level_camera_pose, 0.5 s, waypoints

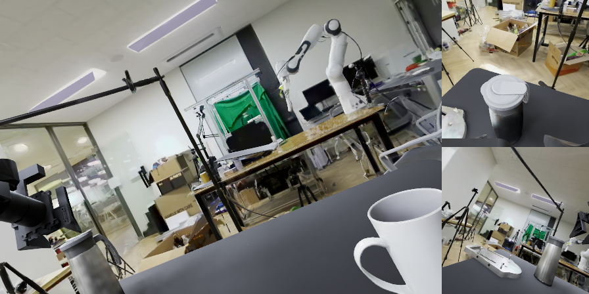R -442 25 656, -12 41 90, 99 0 14, 74. Camera 283, 0 0 100, 90 45 0
R389506414488541590599500514074

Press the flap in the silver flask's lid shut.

R390490412487529595599501514074
